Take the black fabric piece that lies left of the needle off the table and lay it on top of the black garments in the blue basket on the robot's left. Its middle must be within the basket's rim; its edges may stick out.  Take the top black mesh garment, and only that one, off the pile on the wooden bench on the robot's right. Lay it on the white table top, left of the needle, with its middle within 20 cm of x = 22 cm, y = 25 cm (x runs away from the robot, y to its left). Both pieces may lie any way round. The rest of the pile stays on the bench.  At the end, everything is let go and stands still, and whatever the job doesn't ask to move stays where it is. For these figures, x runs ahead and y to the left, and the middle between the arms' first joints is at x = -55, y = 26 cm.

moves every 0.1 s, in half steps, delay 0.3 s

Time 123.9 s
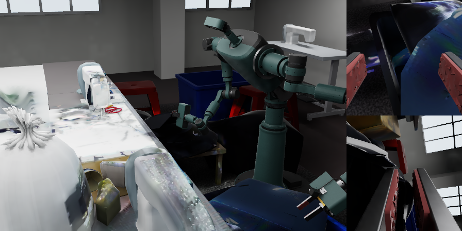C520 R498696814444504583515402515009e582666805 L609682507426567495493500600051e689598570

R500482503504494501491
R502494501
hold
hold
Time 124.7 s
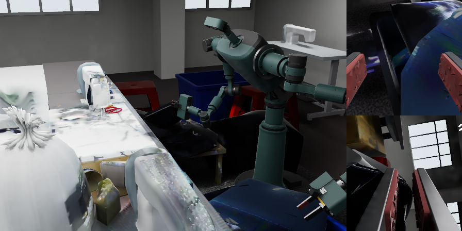C520 R497683816434495575516402507009e586664817 L609682507426567495493500600051e689598570

R492502511
R484504523498502499491
R476506534
R465508549498504499491
R459510557497506498491
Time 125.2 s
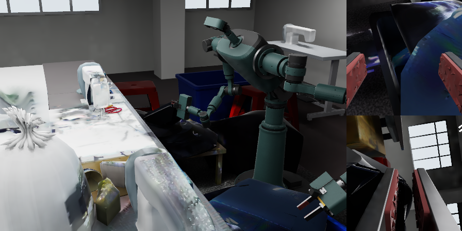C520 R496683818434495575515401507009e586664818 L609682507426567495493500600051e689598570

R470518555497506500491
R484526553498504503491
R518538537498504506491
R544548521500502507491
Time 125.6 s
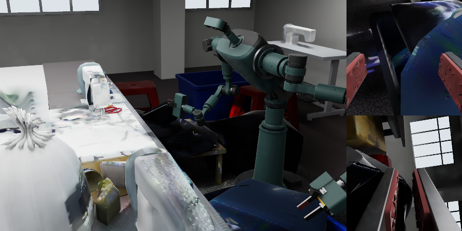C520 R489685828437497577515401508009e583664822 L609682507426567495493500600051e689598570

R557552509500502507491
R560550506500502507491
R557554499500500507491
R553558494500500510491
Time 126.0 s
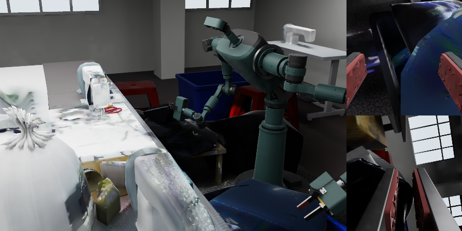C520 R494694835439495579519402508009e584664823 L609682507426567495493500600051e689598570

R547560487499500509492
R538562481500500507491
R533564477501500506491
R529562474499500504491
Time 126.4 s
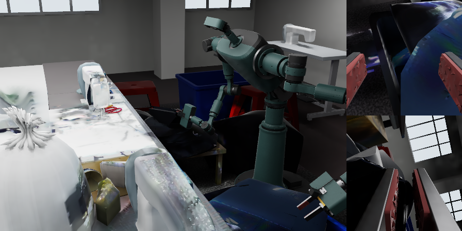C520 R506706835439491579526404508009e586664818 L609682507426567495493500600051e689598570

R523552477499500504491
R520544480499500504491
R512528487
R506516492
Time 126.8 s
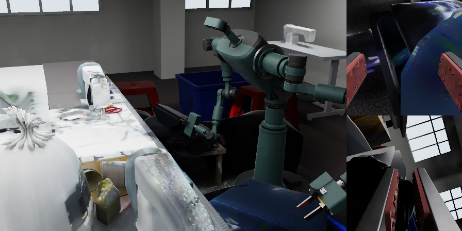C520 R512719830439488579530405509009e581666807 L609682507426567495493500600051e689598570

R502512497497500500540
R500510500496500499540
R500516500492500497532
R501522498491500496514
